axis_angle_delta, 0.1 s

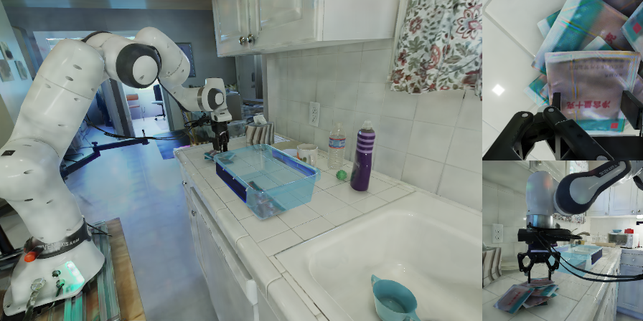R 626 267 40, -1 -2 -100, 78 62 -2, 64. Camera 156 -695 438, 47 79 -38, 84 -53 -7

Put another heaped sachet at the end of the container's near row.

position: -0.2 0.0 0.7; rotation: 0.58 0.63 0.52 0.2; gripper: 5.6
